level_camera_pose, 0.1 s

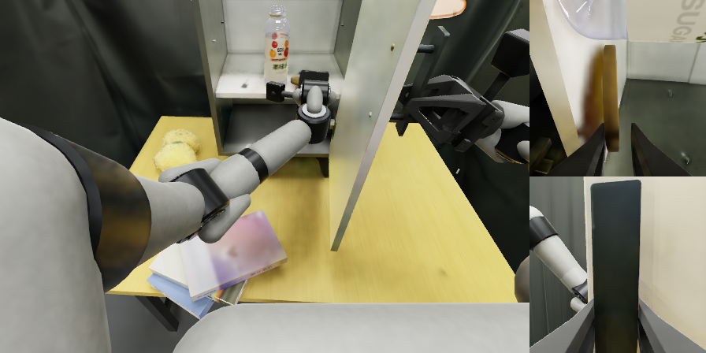R 195 181 321, -95 -30 -7, -7 -1 100, 30. L 123 322 658, 14 17 98, 2 -99 17, 19. Base. Camera 679, 0 72 70, 100 0 0
R549545330405470493493499600030 L531581415514517598502401517019 B500500500

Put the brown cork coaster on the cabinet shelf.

R549545330405470493493499600019 L530581411514517597502402517020
